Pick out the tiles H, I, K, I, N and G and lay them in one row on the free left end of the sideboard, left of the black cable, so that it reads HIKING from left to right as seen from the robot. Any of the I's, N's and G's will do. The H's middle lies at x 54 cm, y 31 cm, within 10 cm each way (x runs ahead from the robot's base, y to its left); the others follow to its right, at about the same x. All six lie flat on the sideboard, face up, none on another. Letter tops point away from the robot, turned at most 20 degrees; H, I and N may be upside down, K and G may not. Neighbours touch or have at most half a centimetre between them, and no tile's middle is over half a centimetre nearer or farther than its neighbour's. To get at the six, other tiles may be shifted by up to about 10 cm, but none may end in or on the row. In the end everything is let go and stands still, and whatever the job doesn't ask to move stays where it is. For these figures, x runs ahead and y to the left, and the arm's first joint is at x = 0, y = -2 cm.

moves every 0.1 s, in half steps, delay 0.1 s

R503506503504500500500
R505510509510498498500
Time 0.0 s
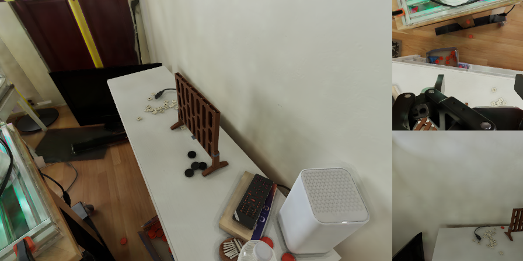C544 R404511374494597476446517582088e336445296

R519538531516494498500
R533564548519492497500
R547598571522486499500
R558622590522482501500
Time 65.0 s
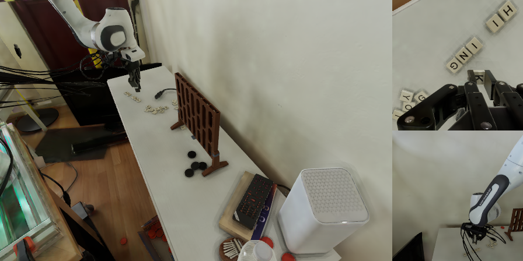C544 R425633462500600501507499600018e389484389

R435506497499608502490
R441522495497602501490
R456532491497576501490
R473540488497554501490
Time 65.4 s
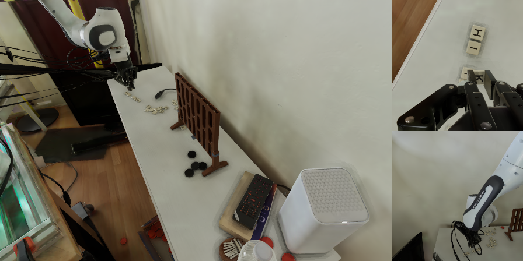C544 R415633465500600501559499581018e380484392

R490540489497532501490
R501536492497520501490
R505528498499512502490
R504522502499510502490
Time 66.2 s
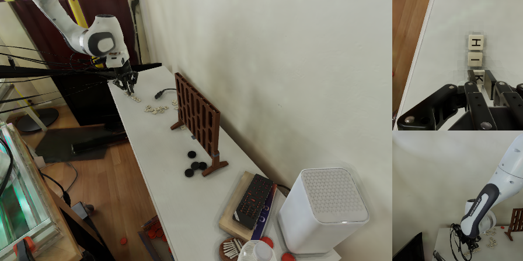C544 R414639466501600501568499574018e378489394

R497510492498506504490
R498508490498506504490
R497508492498506504490
R496504494
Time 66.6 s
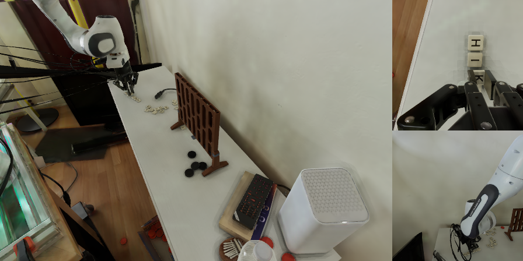C544 R414640465501600500569499573018e378489394

R495502496
R494500499
R494498499
R496498500
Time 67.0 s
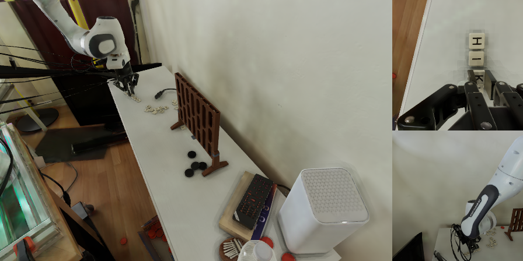C544 R414640465500600500570499572018e378490394

R496498498
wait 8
R501500503
R500506504
R501508503
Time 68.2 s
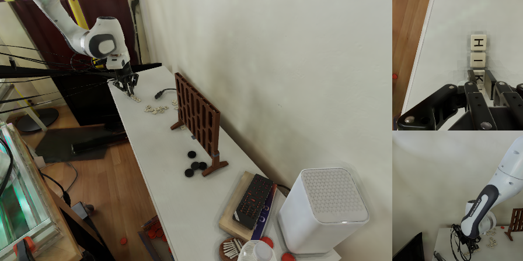C544 R414641465500600500570500572018e379490394

R501510503
R502512501
R502514501
R502514501
R502514501
R502512501
R501512503
R501512503
R501508503
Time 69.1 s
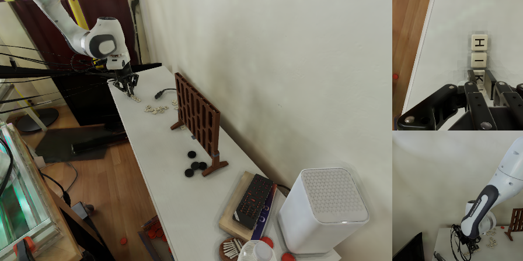C544 R414641465499600500570501571018e379490394

R503506503
R503502503
R503500503
hold
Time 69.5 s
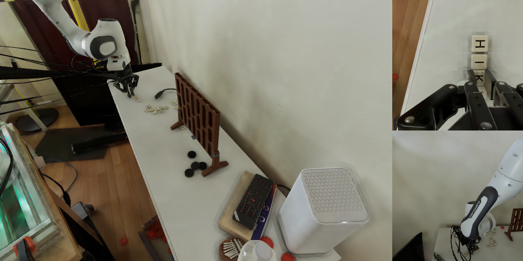C544 R414642465499600500570501572018e379491395

hold
hold
hold
R500498500500500500517
R500498500500500500517
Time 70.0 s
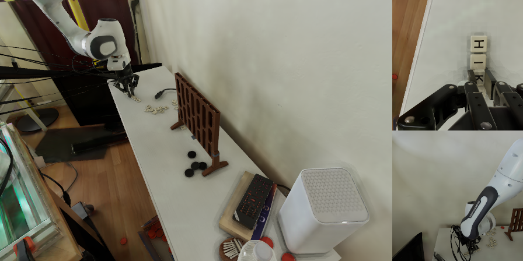C544 R414642465500600500570501572018e379491395

R500490500500500500517
R500484500500500500509
R501456498
R502428495
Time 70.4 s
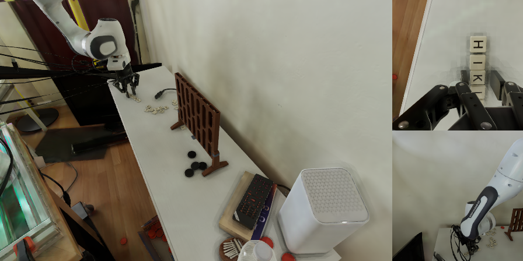C544 R414642466500600500570500572035e379490394

R509396484500500500540
R512372468498498499540
R512366453496498500540
R510368443493496501540
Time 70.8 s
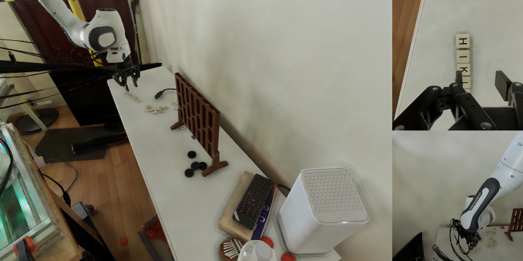C544 R417629468501600504571497571056e379483391

R501398444490496502532
R495426447490496502523
R490456454491496500513
R489476460492496499500
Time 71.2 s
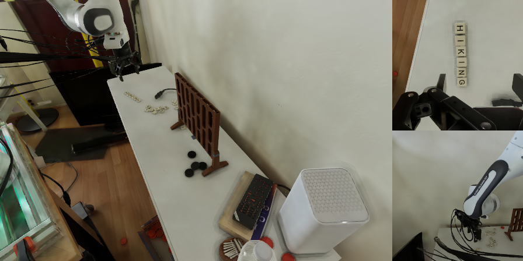C544 R419618465500600503571498570086e379474387

R489486466492496499500
R492486470492496499500
R494484475494496499500
R495484476494496499500
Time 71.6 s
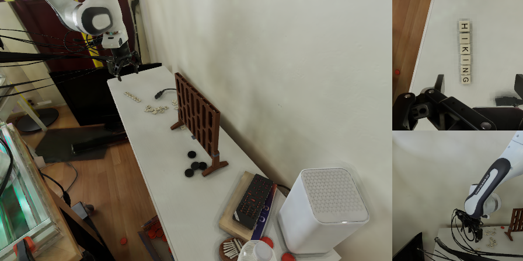C544 R419618463500600502571499571088e378473386

R495484478494498499500
R494486484
R495492491
R497496497
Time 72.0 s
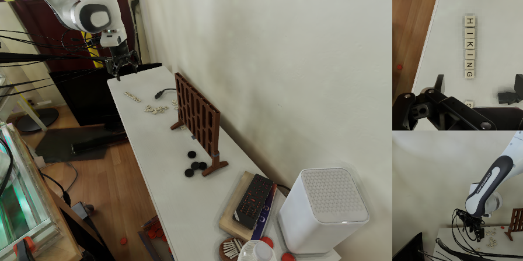C544 R418616461500600500569500572088e377471385

hold
R502504501
R503504503
R502504505
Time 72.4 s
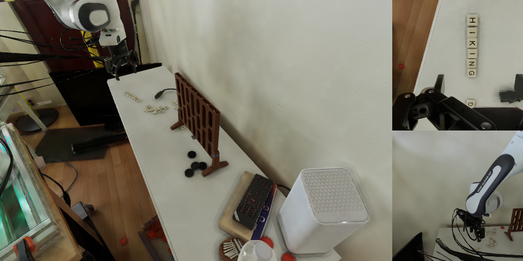C544 R418615460500600499569501572088e377470384

R502504505
R502504505
R502504505
R502504505
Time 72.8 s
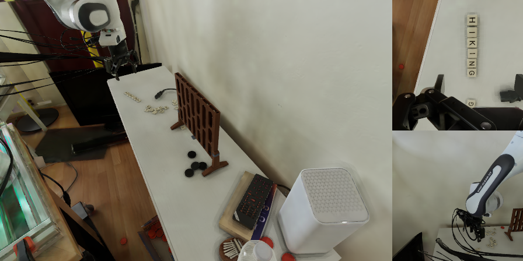C544 R418615460500600499570501571088e377470384

R502504505
R502504505
R502504505
R502504505
R501504503
R501504503
R501504503
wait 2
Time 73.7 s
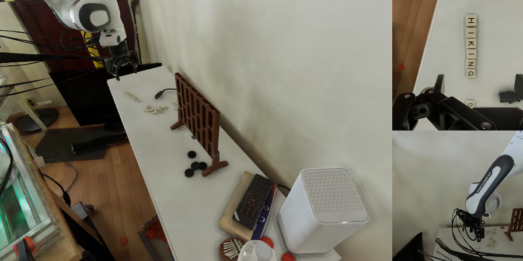C544 R418616461500600499570500572088e377471385

hold
hold
hold
hold
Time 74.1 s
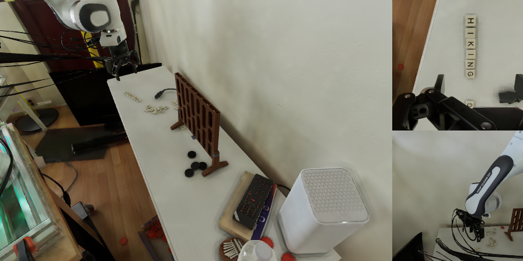C544 R418616461500600499570500572088e377471385

done
